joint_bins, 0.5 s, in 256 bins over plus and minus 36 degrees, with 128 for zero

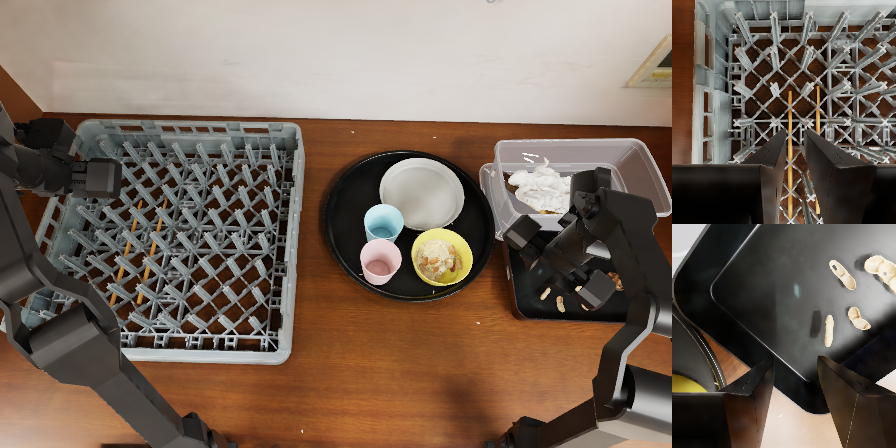R joints -17 104 78 -65 0 31, 310 -337 73, -1 0 -100, -74 -67 1, 32. L joints 32 127 132 -76 12 33, 434 477 200, 38 0 -92, -3 -100 -1, 13. Camera 56 40 805, 44 0 -90, 0 -100 -1

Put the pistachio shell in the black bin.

199 149 158 120 132 227 95 128 128 128 128 128 128 40
